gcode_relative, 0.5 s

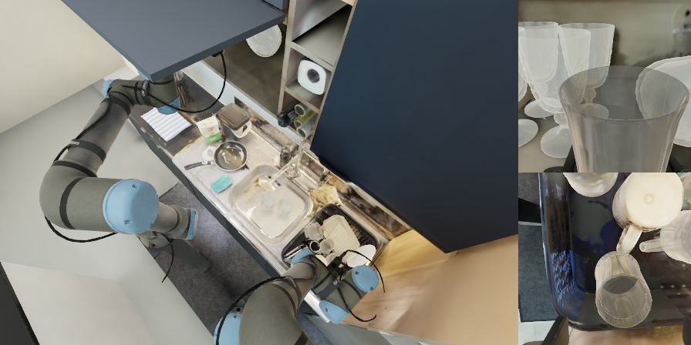R 388 -435 190, 0 1 -100, 100 -5 0, 88. L 592 438 754, 94 20 -26, 21 -98 1, 61. Camera 114 -256 1300, 33 33 -88, 71 -70 0

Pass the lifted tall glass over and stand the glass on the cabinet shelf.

T1 G91 G1 X0.1 Y0.9 Z-3.4 A0.0 B0.0 C0.0 S74.2
T2 G91 G1 X0.0 Y-0.7 Z-2.3 A-0.1 B-0.1 C0.0 S21.4
